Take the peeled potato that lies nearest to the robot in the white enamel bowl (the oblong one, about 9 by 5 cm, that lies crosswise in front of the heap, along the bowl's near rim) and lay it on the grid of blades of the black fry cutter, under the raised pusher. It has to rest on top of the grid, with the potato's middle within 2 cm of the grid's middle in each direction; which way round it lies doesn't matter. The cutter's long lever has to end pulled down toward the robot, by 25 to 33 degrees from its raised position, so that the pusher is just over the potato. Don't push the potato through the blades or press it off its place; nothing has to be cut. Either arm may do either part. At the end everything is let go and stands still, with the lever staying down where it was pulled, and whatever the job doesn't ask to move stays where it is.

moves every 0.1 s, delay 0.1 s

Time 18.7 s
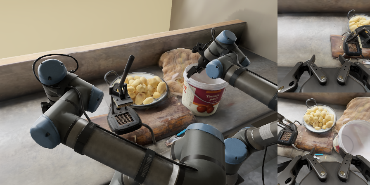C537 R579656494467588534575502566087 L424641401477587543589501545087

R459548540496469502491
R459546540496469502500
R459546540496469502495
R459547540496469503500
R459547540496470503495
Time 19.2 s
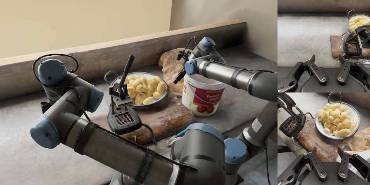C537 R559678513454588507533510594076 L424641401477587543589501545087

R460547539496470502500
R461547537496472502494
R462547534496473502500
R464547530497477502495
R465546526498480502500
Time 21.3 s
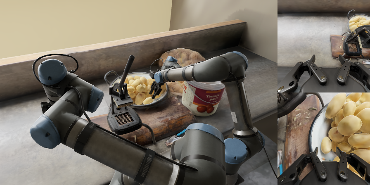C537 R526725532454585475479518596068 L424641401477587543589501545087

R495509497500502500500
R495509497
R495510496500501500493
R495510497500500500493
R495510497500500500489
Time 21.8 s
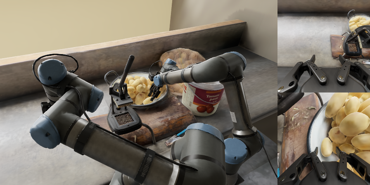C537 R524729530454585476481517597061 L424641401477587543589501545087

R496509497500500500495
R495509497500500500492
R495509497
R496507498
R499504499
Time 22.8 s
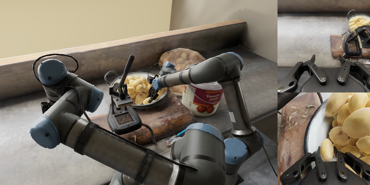C537 R522733529453585476481517597050 L424641401477587543589501545087

R500500500500500500490
hold
hold
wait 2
R501491501
R502482501
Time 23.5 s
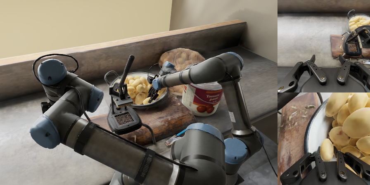C537 R522732529453585476481517597050 L424641401477587543589501545087

R505463503
R506450505
R503439495501499504490
R500438483501498507490
R491449462501495512490
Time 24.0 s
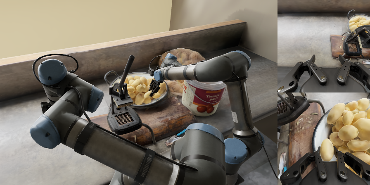C537 R523711527450583475479516597050 L424641401477587543589501545087

R485463448500494515490
R478476437501493518490
R478479436501493519490
R478481436501493519490
R479481437500493518490
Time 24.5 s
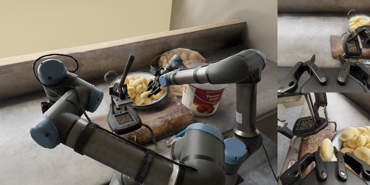C537 R514699501433568470466508594050 L424641401477587543589501545087

R480484439501494515490
R481488441501495513490
R484494446501497509490
R486498449500498505490
R489501460
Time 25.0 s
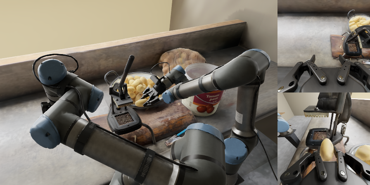C537 R506695474424555465459500591050 L424641401477587543589501545087

R492501469
R496500485
R498499494
hold
hold
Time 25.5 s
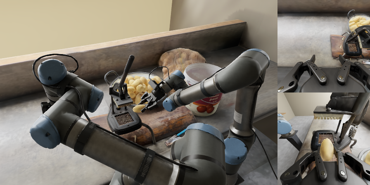C537 R504696466424555465459500591050 L424641401477587543589501545087

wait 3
R490500496
R480500491500500501490
R467502485499500502490
R461503483499499502490
R458505481499499502490
R459505482499499502490
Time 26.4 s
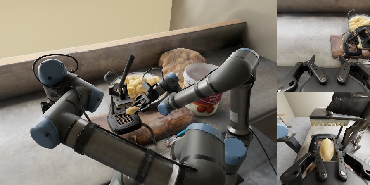C537 R492696461423553464458500591050 L424641401477587543589501545087

R469508486
R478510490
R490511495
R495511498
R499507500
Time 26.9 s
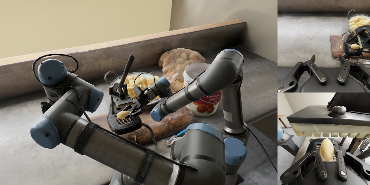C537 R480700456422551464458500591050 L424641401477587543589501545087

R500504500
hold
hold
R501501500500500500521
R502501500500500500521
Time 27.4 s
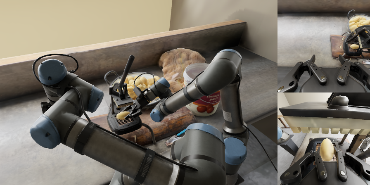C537 R480701456422551464458500591050 L424641401477587543589501545087

R508499503500500500521
R513495507499500500513
R524489512
R531485515
R537481517
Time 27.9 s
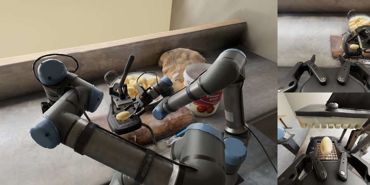C537 R488699460422551463458501591070 L424641401477587543589501545087

R538479518
R531482514
R523486511
R511493505
R505496502
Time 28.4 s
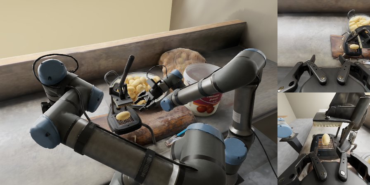C537 R500692465422551463458501591070 L424641401477587543589501545087

hold
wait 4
R500489498502500502500
R501479497503500503500
R502459493505500505500
R502446491506499506500
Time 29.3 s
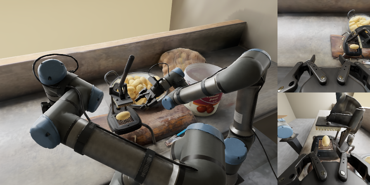C537 R501685464420549465458496590070 L424641401477587543589501545087

R502433489507499508500
R502430489508499509500
R503428488508499509500
R503428488508499509500
R503428488508499509500
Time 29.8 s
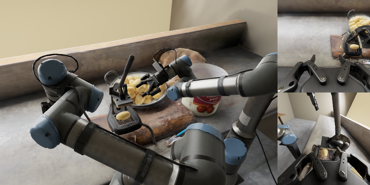C537 R502653459415542469458479588070 L424641401477587543589501545087

R502428488508499509500
R502428488508499509500
R503428488508499509500
R503431489508499509495
R503434489508499508495
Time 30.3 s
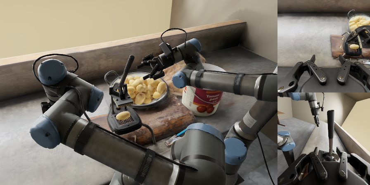C537 R504620453410533472461462584070 L424641401477587543589501545087

R502449492506499506495
R501463494504499504500
R500483498
R500492498
hold
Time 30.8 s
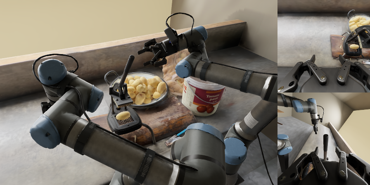C537 R504604451408529473462455581065 L424641401477587543589501545087

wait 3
R491503498
R483506495
R471511491500501500488
R465515490499501500488
R467515490500500500472
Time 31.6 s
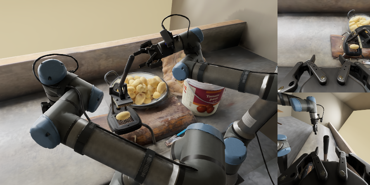C537 R495607448408529474463455581053 L424641401477587543589501545087

R473513491500500500483
R489514487505500502478
R499518483508500504493
R510523478512500505494
R511526475513500506500
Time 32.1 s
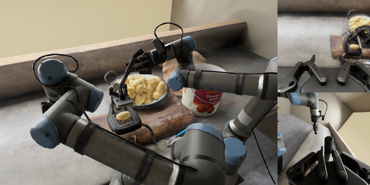C537 R490613442407528476464448577030 L424641401477587543589501545087

R512529474513500506500
R511529476513500507500
R510531478513500506500
R510532478513500506500
R509533480513500505500
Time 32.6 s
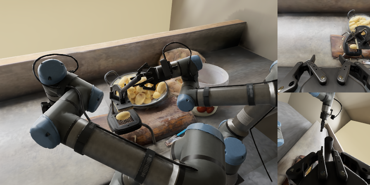C537 R495628430404522482471428563030 L424641401477587543589501545087

R509534480512500506500
R508529484511500505500
R506526486509500504500
R503514493505500502500
R501507497
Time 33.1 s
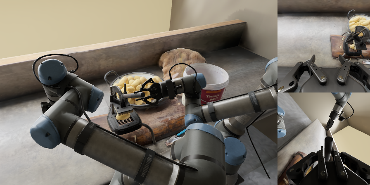C537 R498640424403518485477417551030 L424641401477587543589501545087

hold
hold
hold
R511499502500500500540
R522497504500500500540
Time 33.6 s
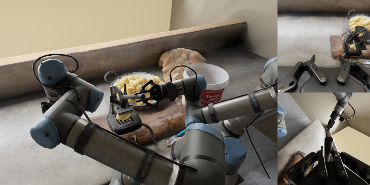C537 R499640423403518485477417551031 L424641401477587543589501545087

R541493507500500500540
R551491508500500500540
R549491507500500500530
R538493506500500500518
R519496503500500500505
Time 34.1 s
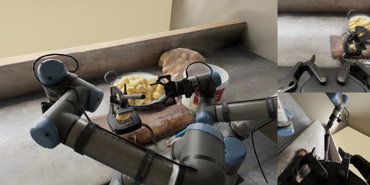C537 R518637426403518485477417551087 L424641401477587543589501545087

R508499502
hold
hold
hold
hold
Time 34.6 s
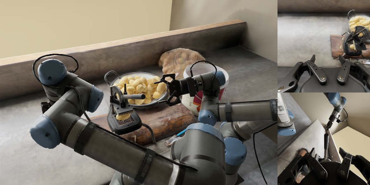C537 R520637427403518485477417551087 L424641401477587543589501545087

hold
hold
hold
hold
hold
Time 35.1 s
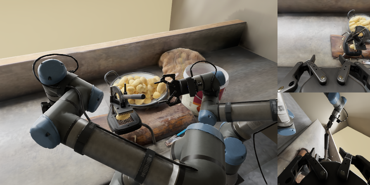C537 R520637427403518485477417551087 L424641401477587543589501545087

hold
hold
hold
hold
hold
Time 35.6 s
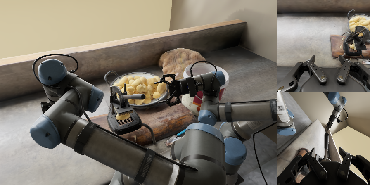C537 R520637427403518485477417551087 L424641401477587543589501545087

done
